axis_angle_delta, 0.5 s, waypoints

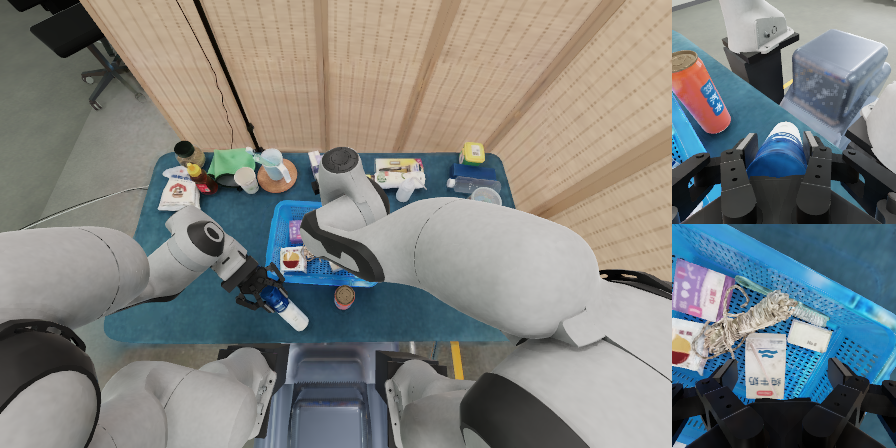R 431 5 147, 1 -1 -100, 45 -89 1, 85. L 202 163 130, -48 -64 -60, -78 63 -6, 44. Camera 134 -1 871, 38 2 -92, 6 -100 1

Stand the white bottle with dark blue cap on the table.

right position: 0.3 0.2 -1.3; rotation: 0.27 0.24 0.93 2.0; gripper: 8.5
left position: -0.1 0.4 -0.8; rotation: 0.76 0.19 -0.62 1.2; gripper: 0.4
